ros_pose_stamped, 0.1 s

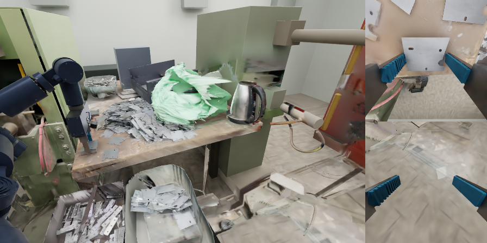R 638 -430 -474, 74 -4 -68, -3 -100 2, 92. L 404 683 28, -1 0 -100, -62 -78 1, 67. Base. Head 34 28. Camera 130 37 443, 73 49 -48, 55 -84 -1
right_pose: {position: {x: 0.6385, y: -0.4300, z: -0.4736}, orientation: {x: 0.915, y: -0.011, z: 0.402, w: 0.015}}
right_gripper: {position: 0.0919}
left_pose: {position: {x: 0.4043, y: 0.6826, z: 0.0277}, orientation: {x: 0.945, y: -0.328, z: -0.006, w: 0.004}}
left_gripper: {position: 0.0674}
base: {forward: 0.0000, left: 0.0000, turn_left: 0.000}
head: {pan: 0.594, tilt: 0.487}

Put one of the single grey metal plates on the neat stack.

right_pose: {position: {x: 0.6384, y: -0.4302, z: -0.4737}, orientation: {x: 0.915, y: -0.011, z: 0.402, w: 0.015}}
right_gripper: {position: 0.0908}
left_pose: {position: {x: 0.4043, y: 0.6825, z: 0.0268}, orientation: {x: 0.945, y: -0.328, z: -0.005, w: 0.004}}
left_gripper: {position: 0.0601}
head: {pan: 0.593, tilt: 0.487}
